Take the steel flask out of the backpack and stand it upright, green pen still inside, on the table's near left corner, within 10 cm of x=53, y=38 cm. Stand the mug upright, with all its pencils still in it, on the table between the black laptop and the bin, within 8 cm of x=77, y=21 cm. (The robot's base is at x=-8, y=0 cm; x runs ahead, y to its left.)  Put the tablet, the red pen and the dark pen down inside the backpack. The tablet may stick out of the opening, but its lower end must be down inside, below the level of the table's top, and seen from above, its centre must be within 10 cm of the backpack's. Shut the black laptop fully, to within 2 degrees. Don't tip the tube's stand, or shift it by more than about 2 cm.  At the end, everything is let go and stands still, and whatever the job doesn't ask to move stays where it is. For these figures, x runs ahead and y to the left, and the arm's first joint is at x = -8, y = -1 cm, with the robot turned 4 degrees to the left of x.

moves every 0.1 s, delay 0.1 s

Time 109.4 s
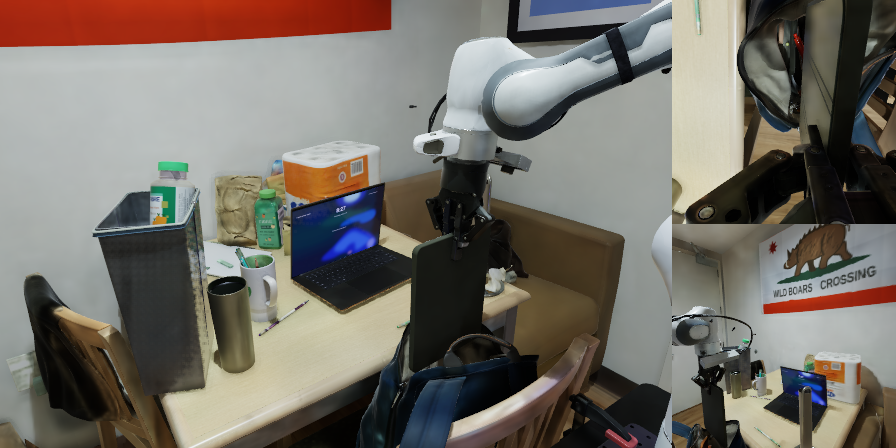C522 R547593432492600497560502420013e642491363

R500552500
R501538501
R502535501
R502531502
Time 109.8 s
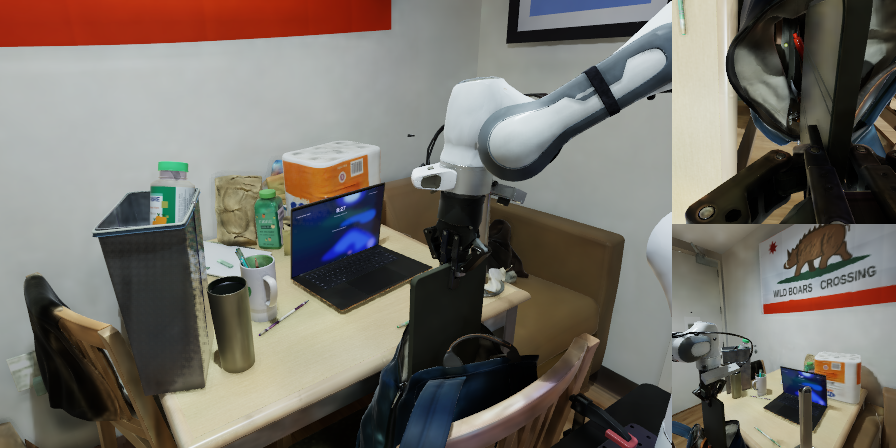C522 R547606431492600496560502420013e637489367

R502531503
R503524502
R504522503
R504519503
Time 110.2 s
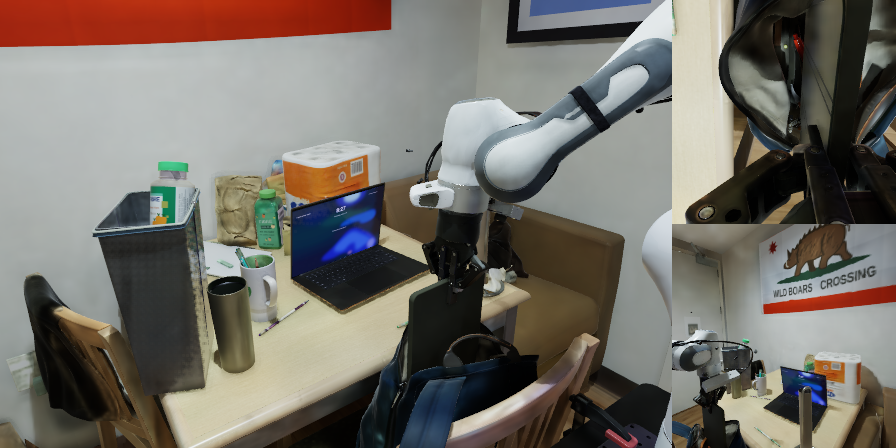C522 R546612431492600496560502420013e633488370

R504518503
R504517503
R504515503
R505514503
